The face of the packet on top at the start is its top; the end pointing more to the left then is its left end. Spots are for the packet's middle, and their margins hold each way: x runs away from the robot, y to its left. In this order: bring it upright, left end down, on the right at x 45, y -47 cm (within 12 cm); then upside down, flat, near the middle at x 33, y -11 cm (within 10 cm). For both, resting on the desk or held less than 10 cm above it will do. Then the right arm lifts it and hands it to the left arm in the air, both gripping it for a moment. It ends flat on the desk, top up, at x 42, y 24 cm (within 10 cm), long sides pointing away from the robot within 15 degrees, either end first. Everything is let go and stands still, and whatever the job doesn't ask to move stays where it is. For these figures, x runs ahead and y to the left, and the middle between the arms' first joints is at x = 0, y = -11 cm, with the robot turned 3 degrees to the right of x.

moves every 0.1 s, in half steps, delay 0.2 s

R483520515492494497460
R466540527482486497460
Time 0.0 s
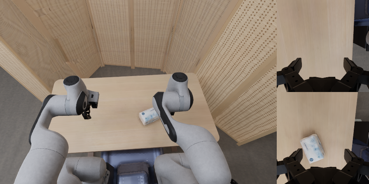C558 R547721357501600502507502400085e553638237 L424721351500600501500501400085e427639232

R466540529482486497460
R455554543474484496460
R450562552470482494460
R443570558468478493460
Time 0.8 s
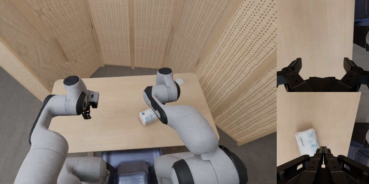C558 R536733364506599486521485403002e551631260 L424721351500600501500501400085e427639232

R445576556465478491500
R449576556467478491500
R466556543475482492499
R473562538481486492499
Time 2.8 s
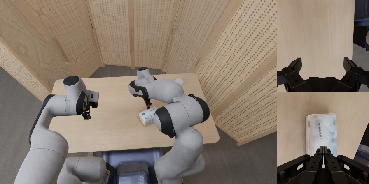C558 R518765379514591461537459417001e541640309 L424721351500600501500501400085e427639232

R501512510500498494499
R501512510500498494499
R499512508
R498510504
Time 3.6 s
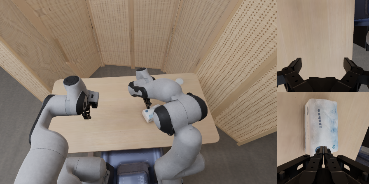C558 R518768380517591461537458417001e541641312 L424721351500600501500501400085e427639232

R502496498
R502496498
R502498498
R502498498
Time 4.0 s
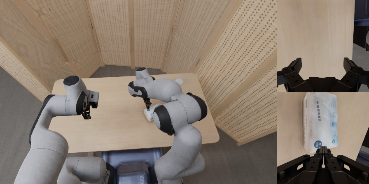C558 R518768380517591461537458417001e541641312 L424721351500600501500501400085e427639232

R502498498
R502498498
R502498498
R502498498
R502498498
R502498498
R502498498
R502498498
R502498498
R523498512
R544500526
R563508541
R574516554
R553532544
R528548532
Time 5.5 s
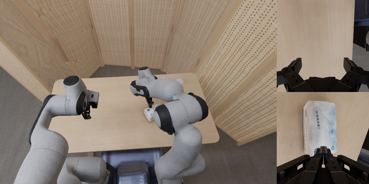C558 R524767383518591462535458416001e542641312 L424721351500600501500501400085e427639232

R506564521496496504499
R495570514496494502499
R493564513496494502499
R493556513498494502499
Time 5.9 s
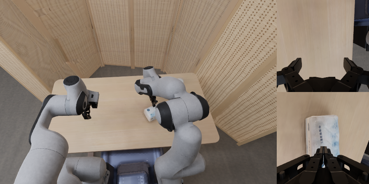C558 R530771386517591462534459416001e543643315 L424721351500600501500501400085e427639232

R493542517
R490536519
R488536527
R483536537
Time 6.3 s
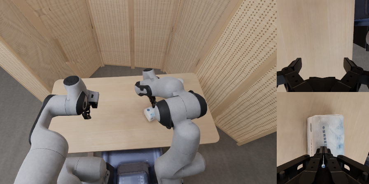C558 R530776387517591462535458416001e543645318 L424721351500600501500501400085e427639232

R478538546
R476538550
R476544552
R476550550494498500499
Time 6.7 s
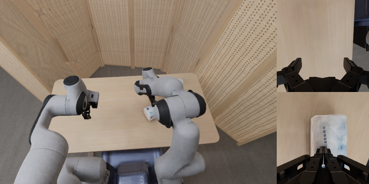C558 R529776390517591463536459416001e542646320 L424721351500600501500501400085e427639232

R476558546492498499499
R476562544492498499499
R479572538492498499499
R481578533492498499499
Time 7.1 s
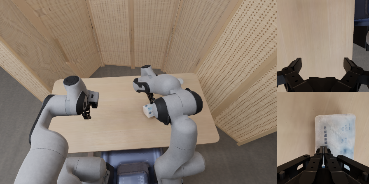C558 R526777397517592464536461416001e541650325 L424721351500600501500501400085e427639232

R481542533492498499499
R479496540
R481444535501500510499
R484408521506502523499
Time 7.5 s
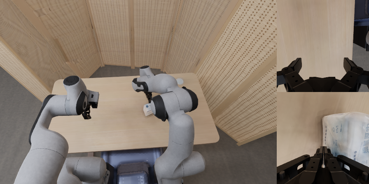C558 R524784401516591462537459417001e540655330 L424721351500600501500501400085e427639232

R492398497511504537540
R498394472512506549540
R514414451514508553540
R523438438516508555540
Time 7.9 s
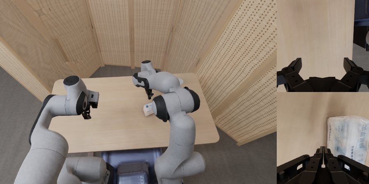C558 R523774407509594466539466414009e542652327 L424721351500600501500501400085e427639232

R517466443513506541540
R515486443511504535540
R506498450512504531532
R499502456512504531520
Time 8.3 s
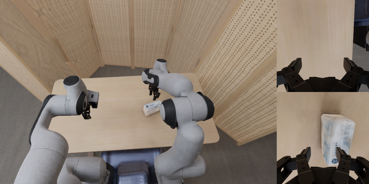C558 R528764401486595473541481411059e549643316 L424721351500600501500501400085e427639232

R503500462510504529507
R503496466508504525500
R502494474508504523500
R498492478508502521500
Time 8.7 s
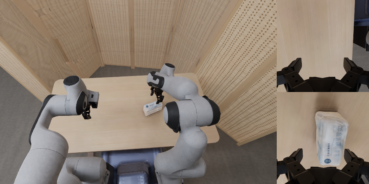C558 R531765396475594477542489410085e551639310 L424721351500600501500501400085e427639232

R496492480508502521500
R498492480508502521500
R497494484509504519500
R495494488509504515500
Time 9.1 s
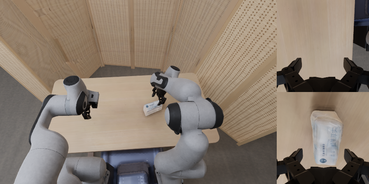C558 R533765393468592479542494409085e552638308 L424721351500600501500501400085e427639232

R491494491507502511500
R486492495505502508500
R484492497505502508500
R484492499505502508500
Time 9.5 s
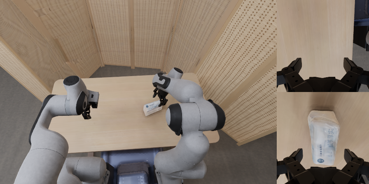C558 R534765391465592481541497409085e553637306 L424721351500600501500501400085e427639232

R484492499505502508500
R488494497504500506500
R494494498
R498496500
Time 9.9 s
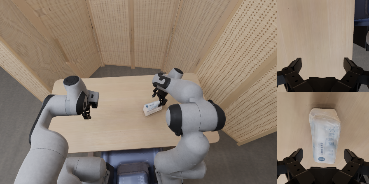C558 R533764391463591482541499409085e553637305 L424721351500600501500501400085e427639232

hold
hold
hold
hold
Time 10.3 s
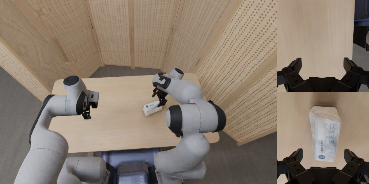C558 R532763391462591483541500409085e553637304 L424721351500600501500501400085e427639232

hold
R494512496500504500500
R491520491
R487532489
R485538489
R481546492
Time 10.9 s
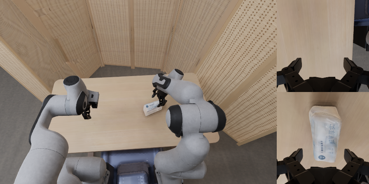C558 R531765391461591484540500408085e553637304 L424721351500600501500501400085e427639232

R478552496
R482546501
R482546503
R484546505
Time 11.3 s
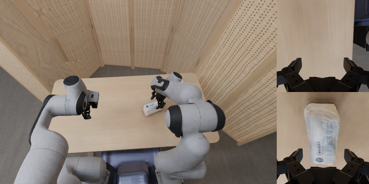C558 R529769388461591485539501408085e552637305 L424721351500600501500501400085e427639232

R481544507
R482542505
R485534507
R485532507
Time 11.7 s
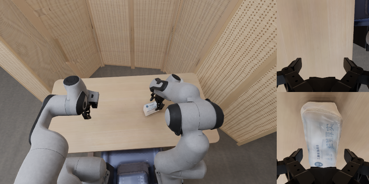C558 R528773387461591485539501408085e552638307 L424721351500600501500501400085e427639232

R487530507
R485532507
R486532505
R485530507
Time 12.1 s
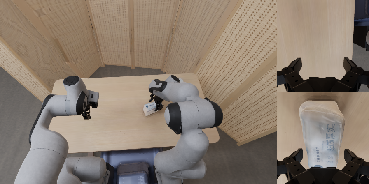C558 R527775387461591484539501408085e552639309 L424721351500600501500501400085e427639232

R487526507
R489522507
R491520509
R491518509
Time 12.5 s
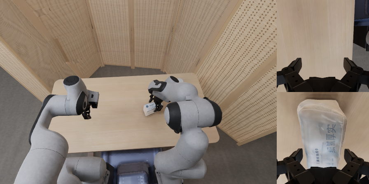C558 R526777387461591484539501408085e552639310 L424721351500600501500501400085e427639232

R491518509
R493518508
R495514510
R499506510
R503500510500502502460
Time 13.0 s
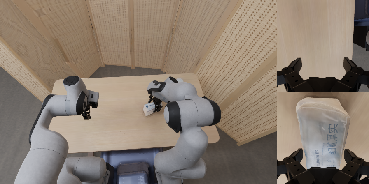C558 R525779386462591484539500408085e552640311 L424721351500600501500501400085e427639232

R504496506500502502460
R504496500500502500460
R500496496498500500460
R499500492498500500460
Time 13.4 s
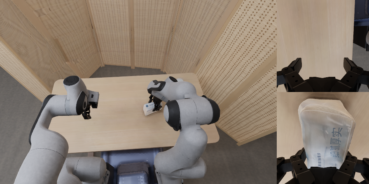C558 R525780388461591484538501408065e552641313 L424721351500600501500501400085e427639232

R499500492498500500460
R501500492498500500460
R501500492
R501500492
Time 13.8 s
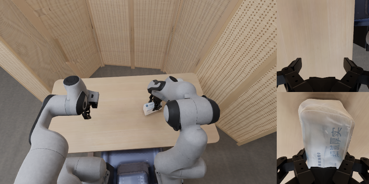C558 R525780388461591484538501408062e552641313 L424721351500600501500501400085e427639232

R501500492
R500500494
R500500494
R500498494
R500498496
R500498496
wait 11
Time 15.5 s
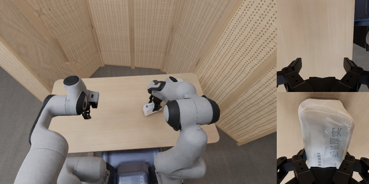C558 R525780388461590484538500408063e552641312 L424721351500600501500501400085e427639232

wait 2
R506476500499504490490
R510454501497510482490
R516448499494514469490
R522448500493518459490
R526452498493520455490
R528458498494522453490
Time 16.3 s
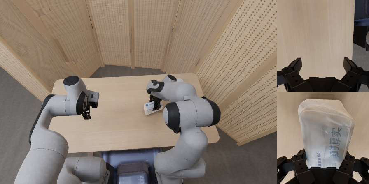C558 R526776388468593483532494405063e551639309 L424721351500600501500501400085e427639232

R530464498494524453490
R532466501492524451490
R534470505492524453490
R533472511492522453490
